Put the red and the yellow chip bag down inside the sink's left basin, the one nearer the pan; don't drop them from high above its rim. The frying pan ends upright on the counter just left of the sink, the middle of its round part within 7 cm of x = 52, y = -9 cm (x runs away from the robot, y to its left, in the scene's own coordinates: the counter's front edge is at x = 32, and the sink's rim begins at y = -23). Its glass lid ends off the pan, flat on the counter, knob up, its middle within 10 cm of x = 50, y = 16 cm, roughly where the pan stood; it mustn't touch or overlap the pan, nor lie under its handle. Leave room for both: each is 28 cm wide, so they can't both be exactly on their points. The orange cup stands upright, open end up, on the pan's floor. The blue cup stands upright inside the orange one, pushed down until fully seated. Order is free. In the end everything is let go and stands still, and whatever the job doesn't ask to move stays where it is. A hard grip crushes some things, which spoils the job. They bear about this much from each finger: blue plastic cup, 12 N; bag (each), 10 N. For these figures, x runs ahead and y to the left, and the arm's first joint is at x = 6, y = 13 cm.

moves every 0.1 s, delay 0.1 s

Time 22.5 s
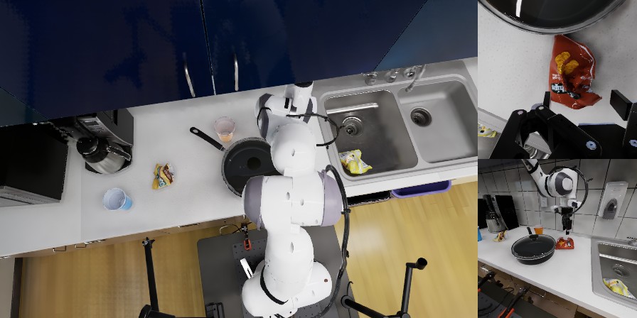C573 R552783375502600498434503575081e531656276

R495557507503499502500
R496552507503499503500
R497547508503498503500
R498531509503498503463
R498518510504499504463
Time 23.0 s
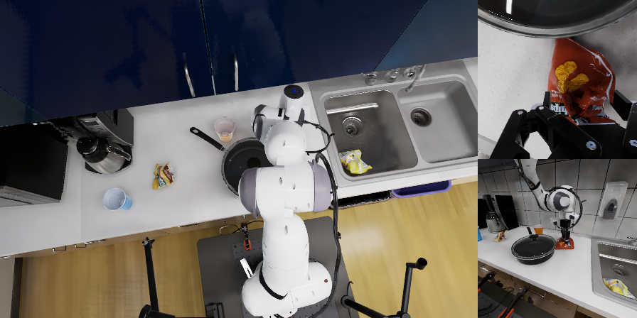C573 R551799374504600497433505574079e529662282

R498509510504499504466
R497504509504499504477
R498503508504499504487
R497504507503499504500
R499504505503499504500
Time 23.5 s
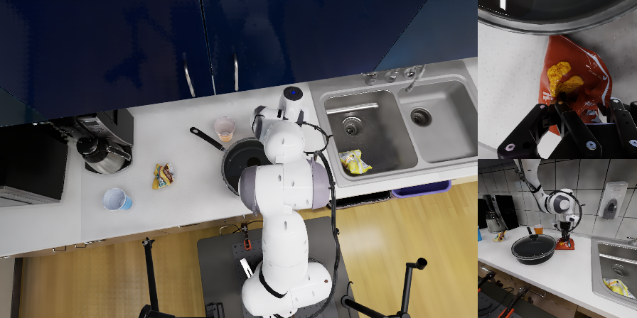C573 R551801376502600498433503574044e529664284

R500504503
R500503502
R499503500
R498502500
R498502499
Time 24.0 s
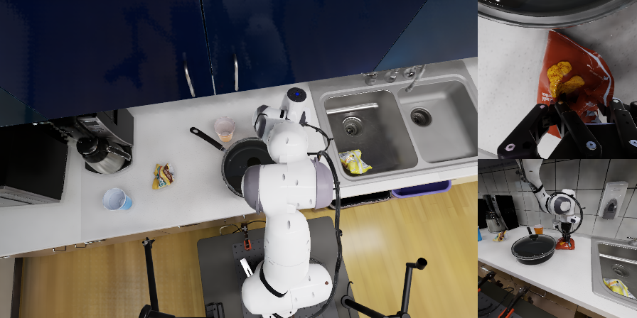C573 R551802377500600500432500573044e531665284

R499501499
R500487499
R500473500
R500462499
R500454497
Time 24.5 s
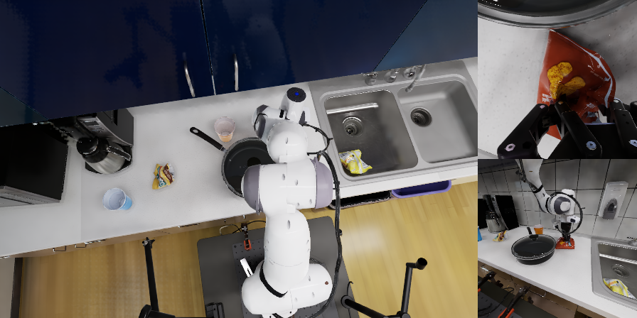C573 R551801378500600501432499573044e531664284

R501461493
R502471491497500498500
R503482489496500498500
R503490488496500497500
R504492488496500497500
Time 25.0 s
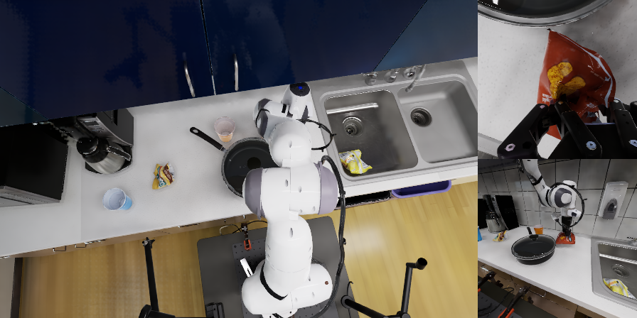C573 R550792380498600503432496573044e531660281

R504492488496500497500
R503492490497501497500
R501492493
R500494495
R499497497
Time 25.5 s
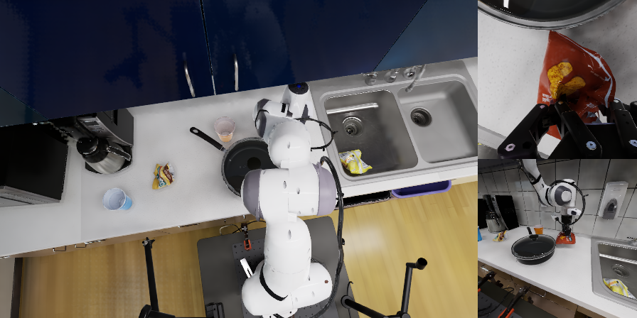C573 R551791378501600500432500573044e531660280

hold
hold
R500502500
R500502501
R500501502
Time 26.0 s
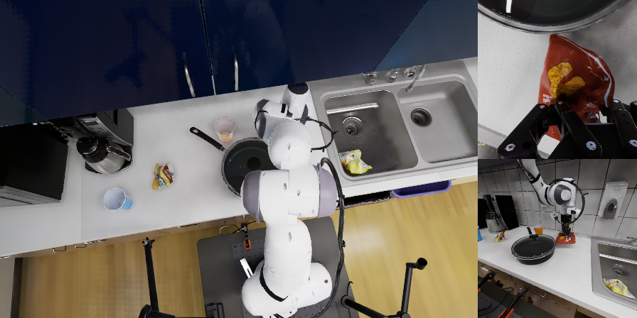C573 R551790376501600499433501574044e531659279

R500501502
R500501502
R500501502
R500501502
R500501502
R514501504
R529501506
R543501508
R552501510501499500500
R555503512
R554504513
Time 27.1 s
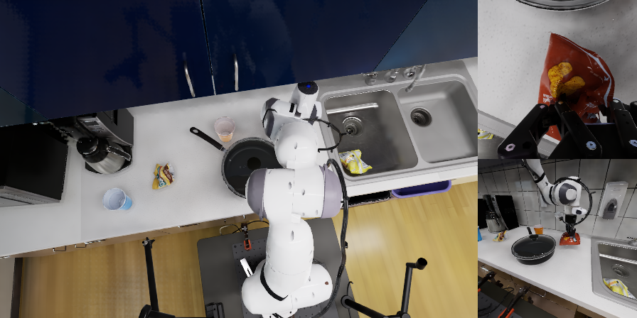C573 R562789377502600500434501575044e534659280

R552505513501497501500
R550505513500497501500
R535506511500497501500
R534506511500497502500
R536506512500498502500
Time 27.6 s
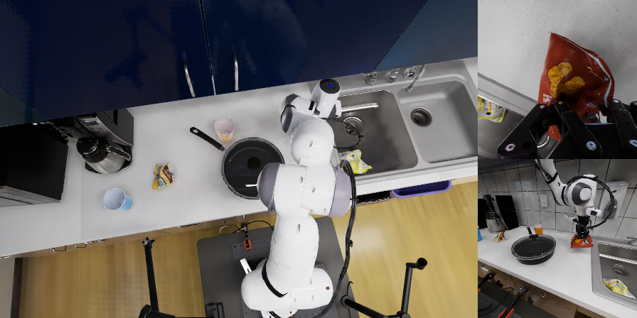C573 R581789379503600502434501575044e541662282

R542505513500498502500
R534505511500498502500
R536506511500498502500
R537506512500498503500
R542506513501498503500
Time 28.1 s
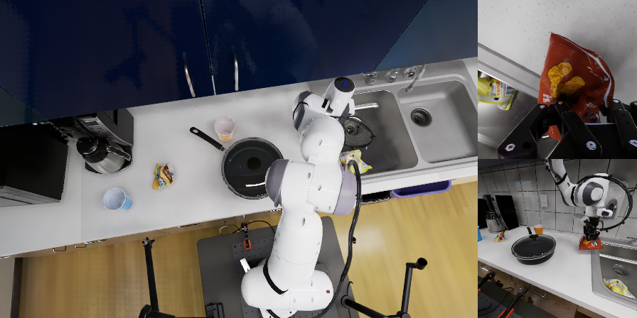C573 R595789381505600502434502575044e546666285

R533506512501498503500
R535507512501498503500
R536507513501498503500
R541507514501497503500
R532508513501498504500
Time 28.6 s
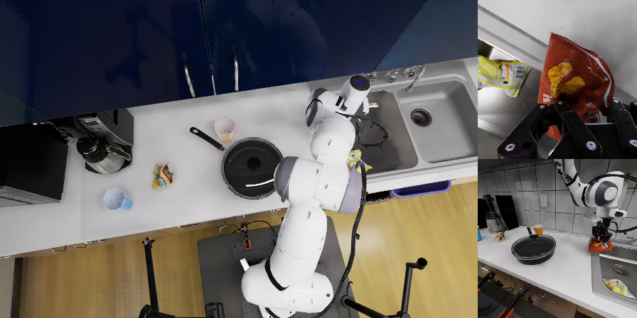C573 R608788383506600502434502575044e551670287

R534510513501498504500
R536512514501498504500
R540513515501497504500
R542521515502497504500
R541529516502497504500
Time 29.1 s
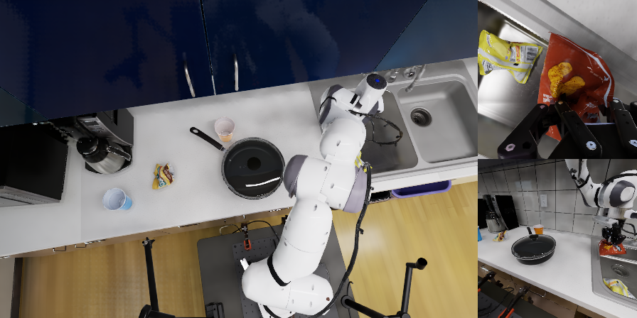C573 R623789384506600502434502575044e558677289

R537535516502498504500
R529544515502498504500
R521550515502497504500
R515551514502497504500
R508554513502497504500
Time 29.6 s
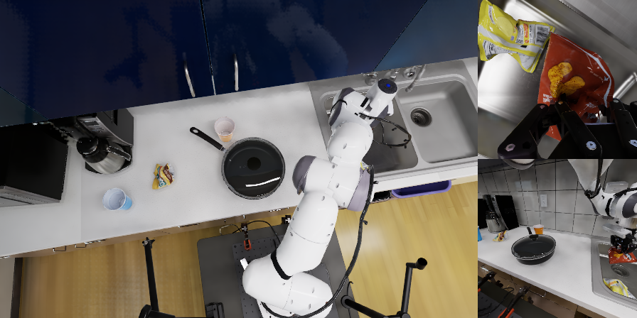C573 R637801386507600502434503575044e567691293

R504555512503497504500
R501553512503497504500
R501552512504498504500
R501548512505498504500
R501544511505498503500
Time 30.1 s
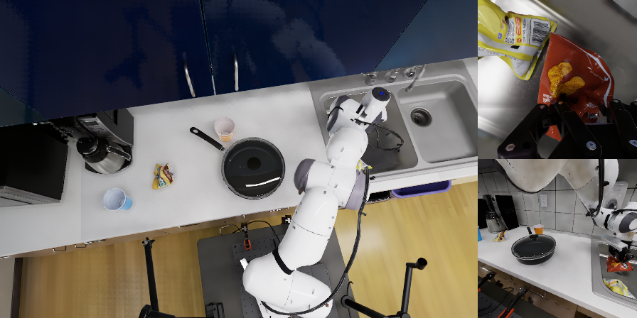C573 R638817386506600500433504574044e570704295

R501538510505498503500
R500530509504498503500
R499526509504499503500
R499522509504499503500
R499521508504499504500
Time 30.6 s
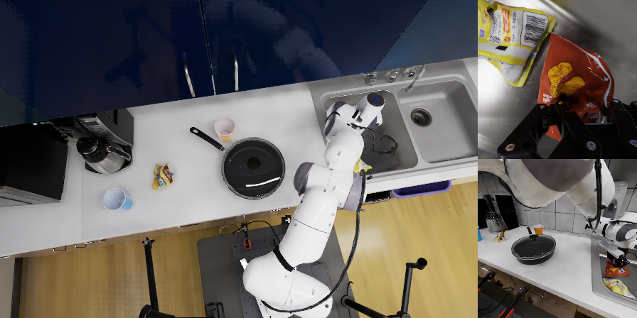C573 R638826387506600500433504574044e572712295

R499520507504500504500
R498520506504500504500
R498520505504500504500
R497520505504500504500
R497517506504500504500
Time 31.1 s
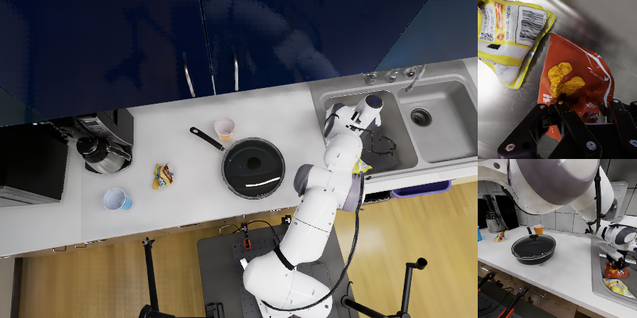C573 R639830387506600501432503574044e572717295

R497514506504500504500
R497512506504500504525
R497510505504500504525
R496510504503500504521
R498509503503500503512
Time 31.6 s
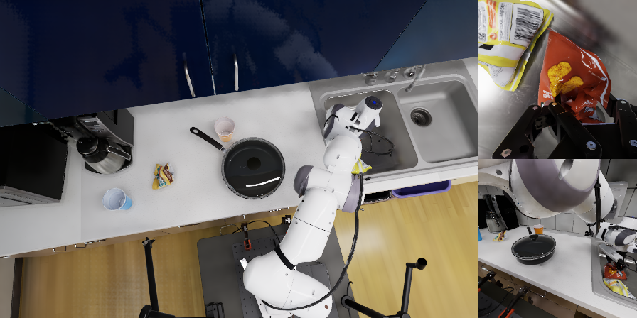C573 R638832388505600503433501574066e573719295

R499507502
R500504501
hold
hold
hold
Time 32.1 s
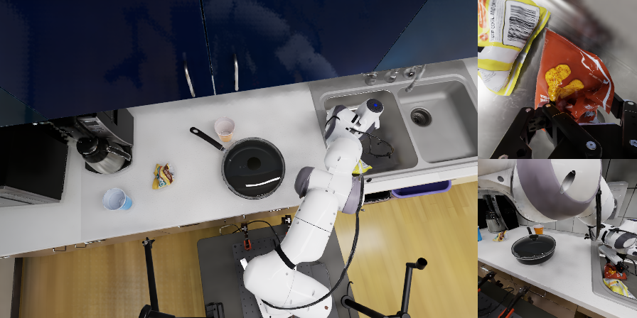C573 R638834389503600505433498574069e574721294

hold
hold
hold
hold
hold
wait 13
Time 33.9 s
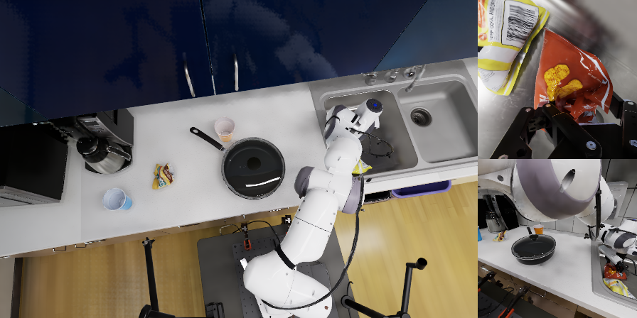C573 R638834389503600505432498574069e574721294

hold
hold
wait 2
R500485500
R499470500
R498449499
